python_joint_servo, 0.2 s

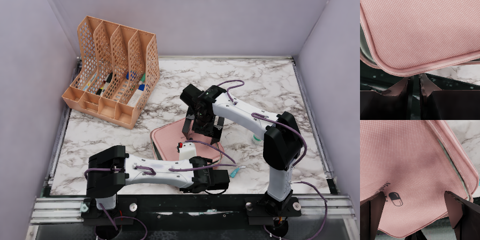R joints 45 110 92 -68 6 60, 245 -37 109, 10 -2 -99, -26 -96 -1, 88. L joints -85 101 72 -68 -29 -98, 84 23 84, 48 16 -86, 23 -97 -6, 11. Camera -172 50 968, 50 -1 -87, -1 -100 1
right.servo_j([0.784, 1.920, 1.602, -1.188, 0.101, 1.041])
right.gripper.move(0.088)
left.servo_j([-1.480, 1.769, 1.264, -1.193, -0.503, -1.716])
left.gripper.move(0.011)

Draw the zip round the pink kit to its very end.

right.servo_j([0.776, 1.972, 1.559, -1.183, 0.132, 1.043])
left.servo_j([-1.479, 1.806, 1.281, -1.154, -0.623, -1.720])
left.gripper.move(0.000)
